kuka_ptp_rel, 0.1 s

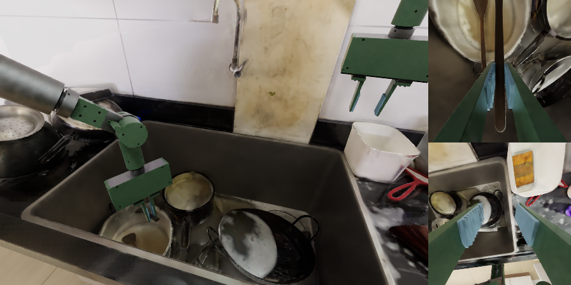R joints 55 76 -56 -63 147 88 48, 584 -361 566, 9 -5 -99, -44 -90 0, 46. L joints -41 81 49 -104 -142 49 -94, 510 177 260, -11 -8 -99, 63 -78 -1, 13. Torso joints 539. Base. Camera 136 -2 760, 83 0 -56, 0 -100 1

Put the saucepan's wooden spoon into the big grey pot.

R: GRIP(43.9)
L: PTP_REL {A1 0.71, A2 0.25, A3 0.89, A4 0.32, A5 0.15, A6 -1.44, A7 -0.01}
L: GRIP(0.0)
